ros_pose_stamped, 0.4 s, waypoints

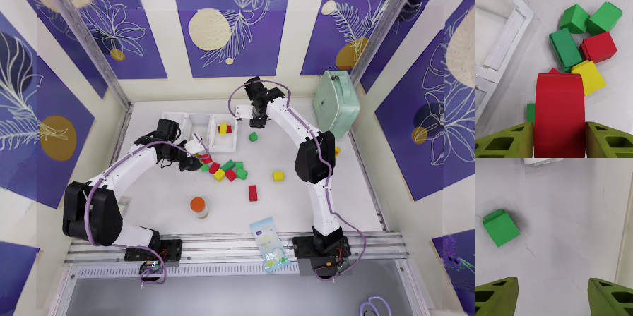R 506 -94 142, 48 3 -88, 88 -6 48, 45. L 311 141 128, 24 -56 -79, -94 -34 -5, 31. Camera -112 -8 853, 51 0 -86, -2 -100 -1
right_pose: {position: {x: 0.5062, y: -0.0936, z: 0.1419}, orientation: {x: 0.702, y: 0.668, z: 0.190, w: 0.158}}
right_gripper: {position: 0.0447}
left_pose: {position: {x: 0.3115, y: 0.1412, z: 0.1276}, orientation: {x: 0.771, y: -0.550, z: 0.275, w: 0.167}}
left_gripper: {position: 0.0313}

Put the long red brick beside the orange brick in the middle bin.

right_pose: {position: {x: 0.4753, y: -0.1721, z: 0.1445}, orientation: {x: 0.702, y: 0.685, z: 0.082, w: 0.175}}
right_gripper: {position: 0.0442}
left_pose: {position: {x: 0.3835, y: 0.1606, z: 0.1476}, orientation: {x: 0.739, y: -0.618, z: 0.264, w: 0.050}}
left_gripper: {position: 0.0203}
